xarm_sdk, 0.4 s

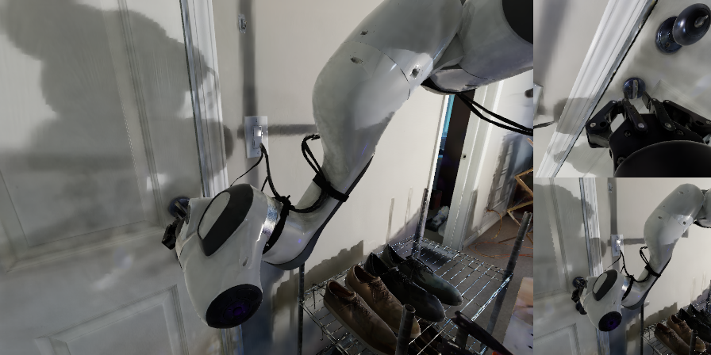R 667 452 260, 100 -8 0, 7 85 -52, 36. Camera 141 554 476, 80 -55 -27, -57 -82 -4
arm.set_servo_cartesian([666.8, 451.9, 260.3, -89.8, 58.8, -94.4])
arm.set_gripper_position(347)

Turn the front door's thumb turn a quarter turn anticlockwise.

arm.set_servo_cartesian([687.5, 453.0, 253.2, -90.2, 58.4, -94.7])
arm.set_gripper_position(348)
